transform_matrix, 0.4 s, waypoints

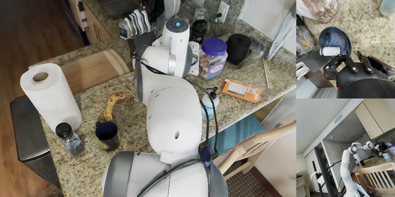R 773 -100 103, 28 -3 -96, -96 10 -28, 40. Camera 127 -25 788, 61 2 -79, 3 -100 0
matrix: -0.102 -0.955 0.278 0.773 -0.995 0.098 -0.027 -0.100 -0.002 -0.280 -0.960 0.103; gripper: 0.040

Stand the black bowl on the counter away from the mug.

matrix: -0.119 -0.951 0.285 0.787 -0.993 0.115 -0.029 -0.102 -0.005 -0.287 -0.958 0.056; gripper: 0.039
